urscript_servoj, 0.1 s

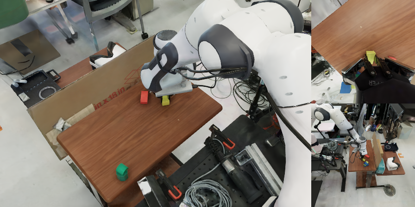R joints -4 46 -6 -107 7 154 13, 610 -102 17, 0 0 -100, 45 89 0, 29. Camera 52 404 972, 47 -38 -79, -63 -77 0
servoj([-0.0691, 0.8001, -0.0961, -1.8751, 0.1176, 2.6821, 0.2253])
rq_move(171)

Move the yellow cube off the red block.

servoj([-0.0651, 0.7925, -0.0981, -1.8814, 0.1203, 2.6805, 0.2252])
rq_move(92)
